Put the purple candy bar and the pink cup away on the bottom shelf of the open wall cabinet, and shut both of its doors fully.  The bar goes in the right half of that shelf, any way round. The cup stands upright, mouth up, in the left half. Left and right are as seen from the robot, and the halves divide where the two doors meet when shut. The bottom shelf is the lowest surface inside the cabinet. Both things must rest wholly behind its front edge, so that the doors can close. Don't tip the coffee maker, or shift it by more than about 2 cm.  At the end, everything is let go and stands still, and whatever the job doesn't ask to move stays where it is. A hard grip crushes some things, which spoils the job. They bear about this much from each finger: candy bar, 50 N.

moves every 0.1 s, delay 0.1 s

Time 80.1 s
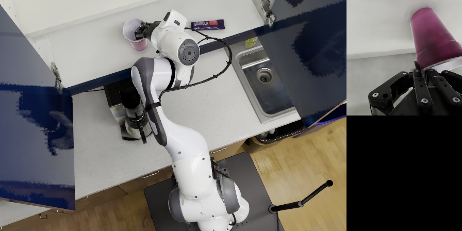C570 R477735426458558569411486457008e527742272

hold
hold
hold
R500499499500500500526
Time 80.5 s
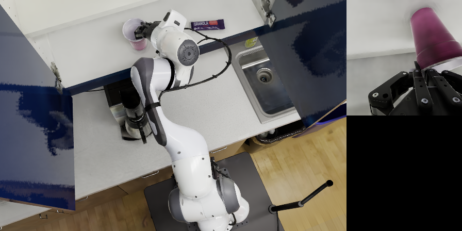C570 R477735426458558570410486458008e527742272

R500499499500500500526
R500499499500500500525
R500499499500500500515
R500499498501500500505
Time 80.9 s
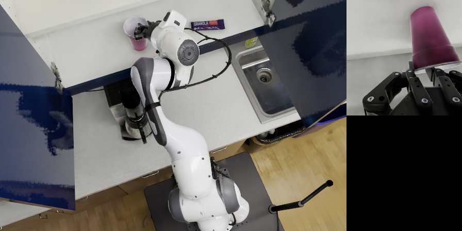C570 R477736426458558570411486458031e526742272

hold
hold
hold
hold
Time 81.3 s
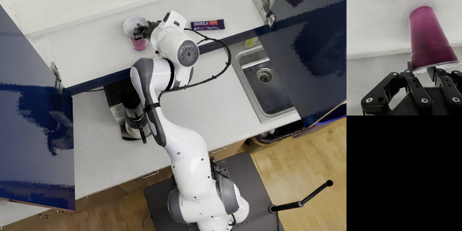C570 R476735425458558570410486458034e526742272

hold
hold
hold
R505492493
R509485485
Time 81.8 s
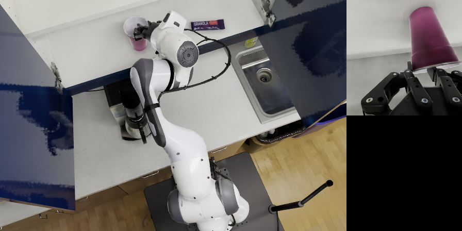C570 R476735426458558570410486458034e526743271

R513479473500498499500
R514477462498496499500
R513477455498495499500
R511482451498493500500
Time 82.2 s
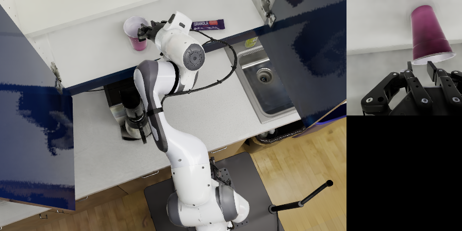C570 R482728419458556571411487457034e526744266

R510488448498492500500
R509494447498491500500
R507500446498489500540
R505505445498487500540
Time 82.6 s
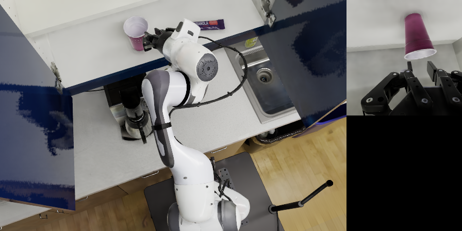C570 R485723407453556569413487452036e526745258

R503508445498486500540
R500511445498483500540
R498512445498481500531
R497512452498482500522
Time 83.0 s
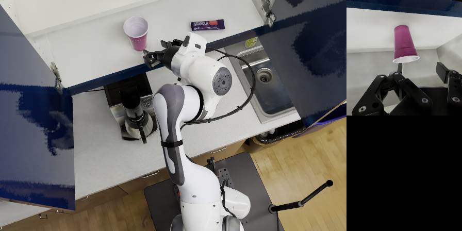C570 R486722392445555562420487441071e529748248

R495513452498480500512
R492513452499478500500
R493512462498481500500
R493511464498481501500
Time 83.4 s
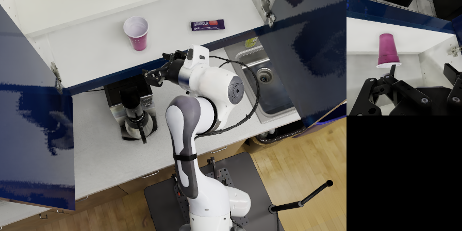C570 R485724377433554551434488426088e534751241

R492511467498482501500
R492511469498482500500
R494510476498486500500
R495509479498487500500
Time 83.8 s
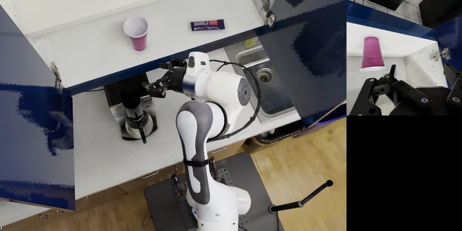C570 R483726369426554541446488417088e538751238

R495508481498488500500
R496508482497489500500
R496507484497490500500
R497507485497491500500
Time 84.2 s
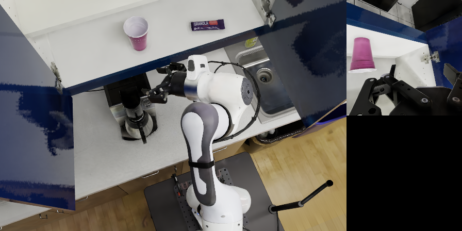C570 R482727365423553535452488413088e540752237

R497506485497491500500
R497506485497491500500
R497506487498491500500
R498506490498493500500
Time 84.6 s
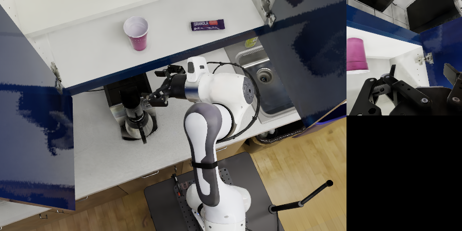C570 R482727361421553530458488410088e542752237

R499506493497495500500
R499505494497496500500
R500505495497496500500
R500504495497496499500
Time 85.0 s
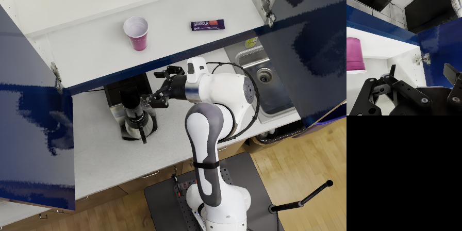C570 R481728361420552529459488409088e542752237

R500505495497497499500
R500504497497497499500
R500503499
R500502501
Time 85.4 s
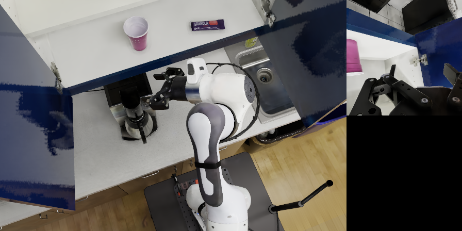C570 R481729359419553526462487409088e543751237

R501501503
R501500503
R501499502
R501498501
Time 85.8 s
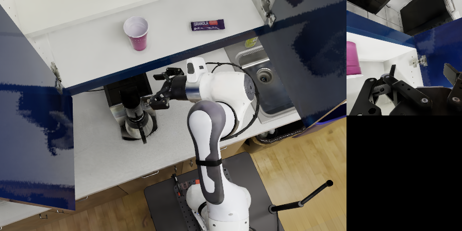C570 R481729360419554525462486408088e543751238

R500498500
hold
hold
hold
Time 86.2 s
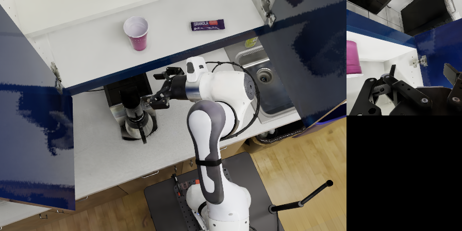C570 R481729360420554525462487408088e544751238

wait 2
R498500498e499501498
R492500493499502499500e499503495
R484500485498503497500e499506491
R473500475497505494500e499509485
R464500465497508492500e498514479
